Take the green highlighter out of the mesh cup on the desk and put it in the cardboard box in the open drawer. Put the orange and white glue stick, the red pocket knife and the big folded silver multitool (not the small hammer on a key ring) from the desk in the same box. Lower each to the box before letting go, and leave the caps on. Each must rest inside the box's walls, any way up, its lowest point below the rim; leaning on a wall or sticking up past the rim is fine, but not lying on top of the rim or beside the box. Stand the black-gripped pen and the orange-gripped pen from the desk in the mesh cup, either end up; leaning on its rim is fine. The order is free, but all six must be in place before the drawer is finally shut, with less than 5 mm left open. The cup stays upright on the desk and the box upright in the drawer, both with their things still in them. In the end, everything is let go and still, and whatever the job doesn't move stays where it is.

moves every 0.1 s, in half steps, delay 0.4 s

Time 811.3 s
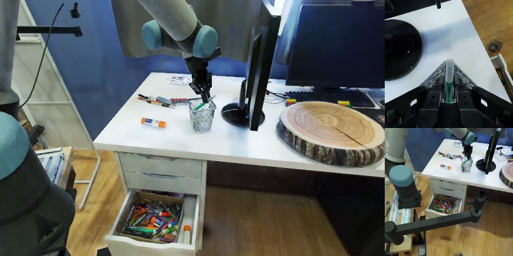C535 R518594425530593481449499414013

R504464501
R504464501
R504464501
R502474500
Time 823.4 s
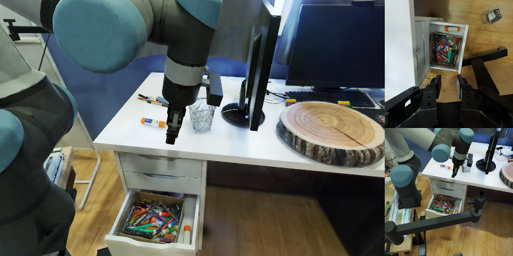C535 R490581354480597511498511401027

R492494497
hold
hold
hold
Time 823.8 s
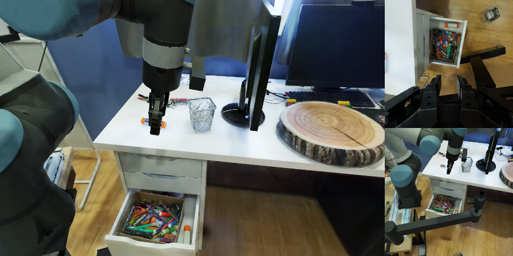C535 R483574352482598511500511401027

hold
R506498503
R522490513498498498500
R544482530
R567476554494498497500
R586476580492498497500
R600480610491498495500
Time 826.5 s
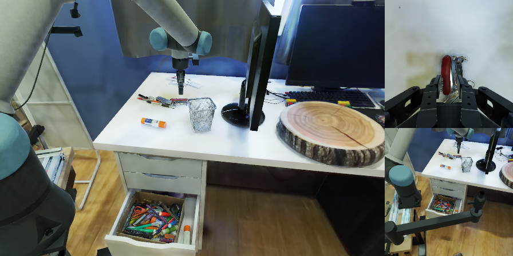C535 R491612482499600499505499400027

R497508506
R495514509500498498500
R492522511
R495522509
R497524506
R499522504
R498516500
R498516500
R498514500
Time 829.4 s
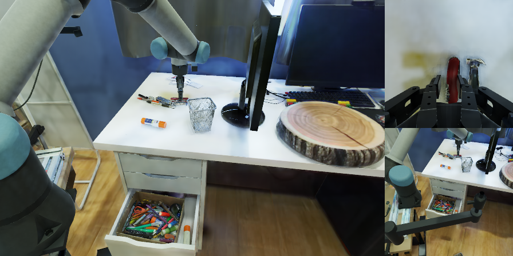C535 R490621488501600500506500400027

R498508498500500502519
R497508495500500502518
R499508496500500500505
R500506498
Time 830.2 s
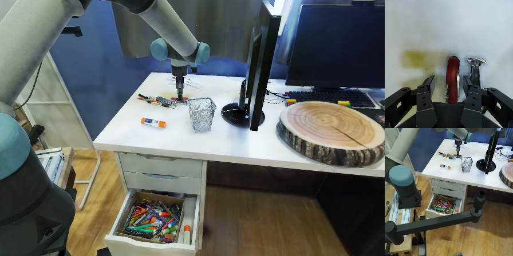C535 R489622488500600500506500400046

hold
hold
hold
R500502500
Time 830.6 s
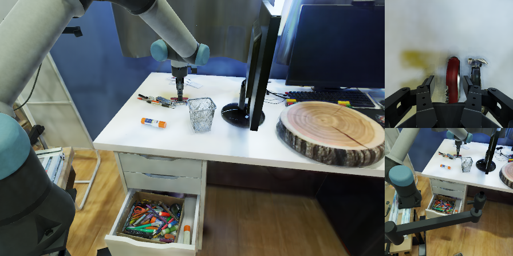C535 R489623488500600500506500400046

R500504500
R500506500
R500506498
R500504498498500500495
R500502498498500500495
R500500500500500500490
R500500500500500500494
R500500500500500500489
R502496500500500500494
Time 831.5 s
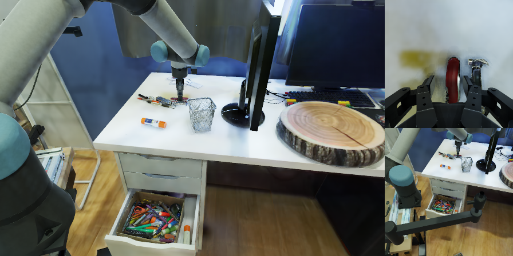C535 R489624488500600500506500400044

R500498500500500500489
R500498500500500500495
R500496500500500500488
R500496502500500500493
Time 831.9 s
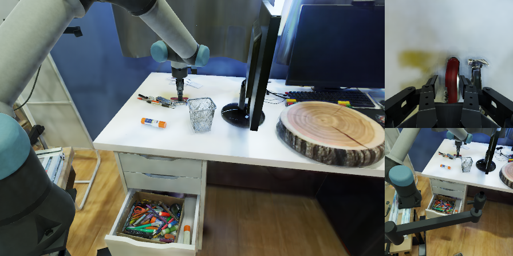C535 R489624488500600500506500400033

R500496502500500500479
R500496500500500500481
R500498500500500500478
R500496500500500500478
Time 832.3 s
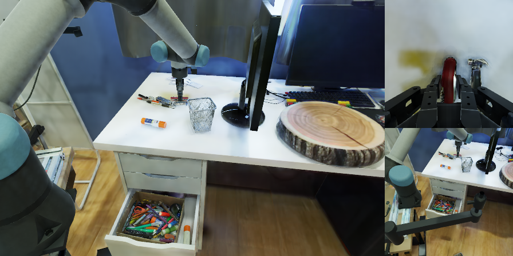C535 R489624488500600500506500400024

R502490502
R500482500
R500478500
R500474500
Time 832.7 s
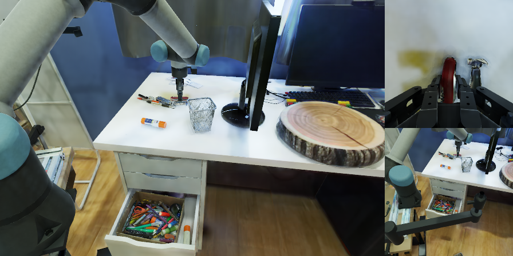C535 R489624488500600500506500400023

R500476500
R500476502
R502476502
R502474502
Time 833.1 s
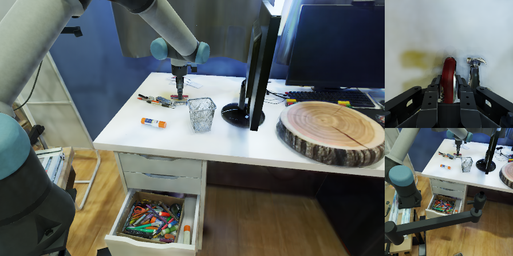C535 R489621488500600499506499400023

R502480500
R500488502
R502496502
hold
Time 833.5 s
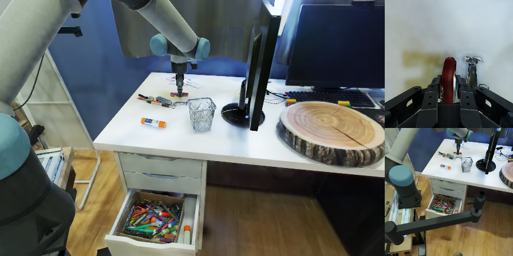C535 R489618488500600499506499400023

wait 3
R507492493
R524474473500504500490
R549450440500510500490
R571426405500518500490
R588406369500524498490
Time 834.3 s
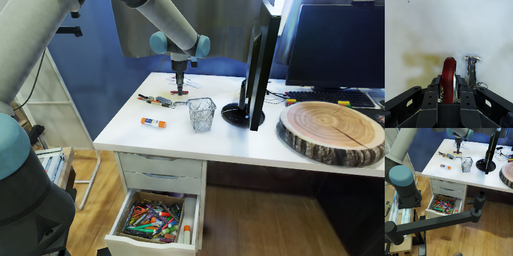C535 R489616488500600499506499400023

R593394337500528498490
R587388306498532498490
R574388282498534498490
R553394261498538498490
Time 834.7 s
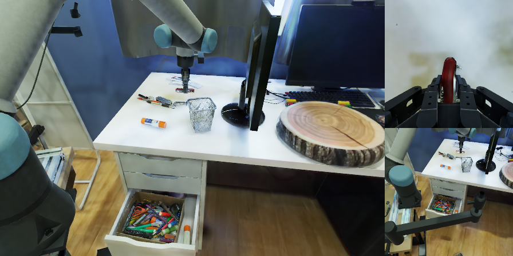C535 R499607476500600500498500400023

R528406249498540498490
R500422246498540498490
R475442254496540497490
R451462267496540497490
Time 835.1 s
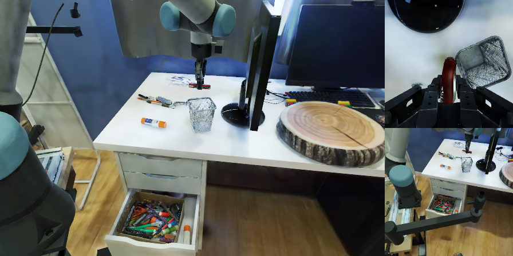C535 R513587441502600499479499402023

R430482289496540497490
R417500311498536498490
R411516339498534498490
R411528367498530500490
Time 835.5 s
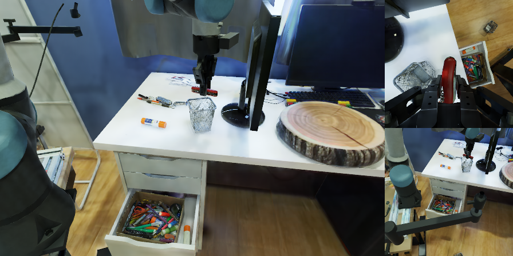C535 R513573396503600497455498411023

R418534394498528500490
R432534420498522500490
R447530444498518500490
R466520467498510500490
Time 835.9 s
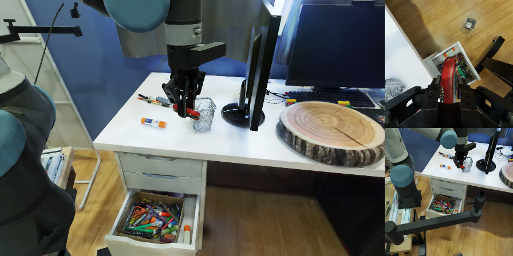C535 R499573363503600495436498423023

R484512486
R495506495
R498504500
hold
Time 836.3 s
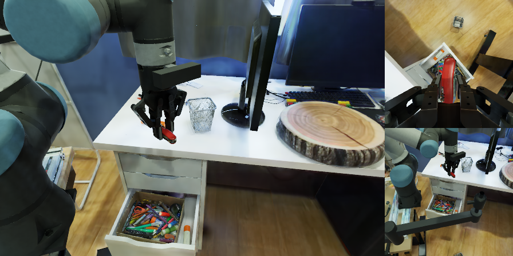C535 R487578350503600494426498432023

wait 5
R502502500
R507508505502502502490
R517518510502506502490
R526528516502508502490
R536536521502512500490
R541546528504514501490
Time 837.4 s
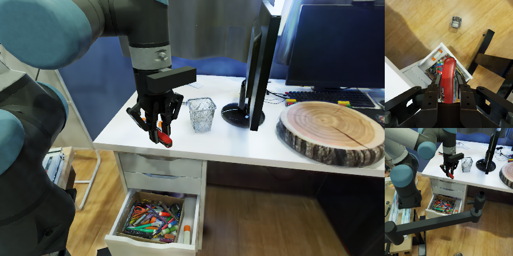C535 R486579349503600493426498433023

R546560534506516501490
R545572538506518503490
R545584540506520503490
R540596544505522505490
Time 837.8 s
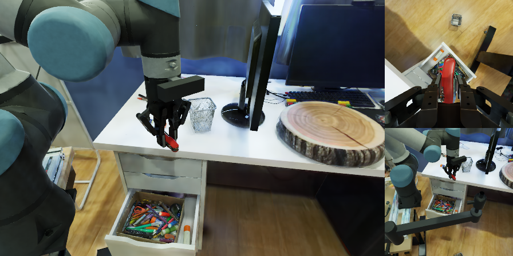C535 R491585351501600494422497438023

R534610545505522505490
R526622548505524505490
R514632546505526505490
R502640545505526505490
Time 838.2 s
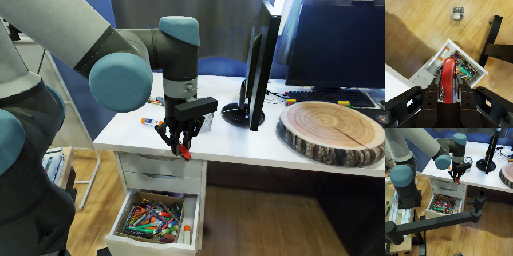C535 R498598358499600497415498447023

R488644541503526506490
R475648539503526506490
R459650535503528508490
R444650529505528509490
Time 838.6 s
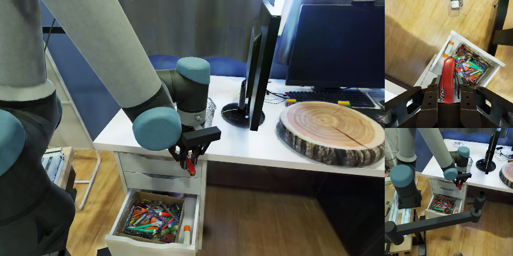C535 R502621366496600501408496461023

R431646521503528508490
R419640515503526508490
R408630508501526508490
R401620501501524508490
